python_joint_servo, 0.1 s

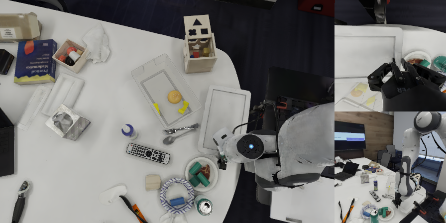R joints 21 36 2 -151 10 188 12, 354 132 73, 0 -1 -100, 2 100 -1, 27. Camera 569 233 992, 5 -26 -96, -98 -20 0
arm.servo_j([0.367, 0.632, 0.028, -2.638, 0.175, 3.276, 0.213])
arm.gripper.move(0.027)

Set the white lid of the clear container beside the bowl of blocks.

arm.servo_j([0.367, 0.632, 0.029, -2.638, 0.178, 3.276, 0.209])
arm.gripper.move(0.005)
